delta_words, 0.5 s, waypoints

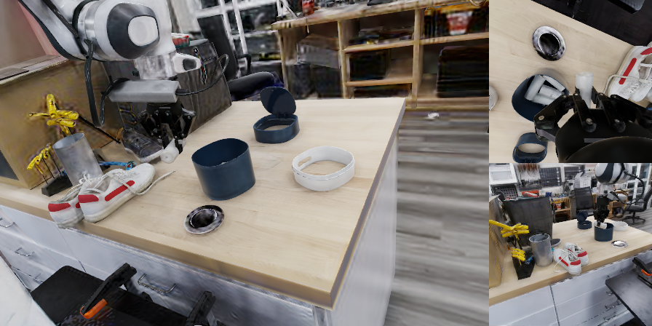R -233 293 692, -14 99 1, -97 -14 22, 27. Camera 431, -10 47 88, 98 21 0

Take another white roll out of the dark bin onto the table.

R left 72 down 62 near 37 cw 5 tipright 8 close 27
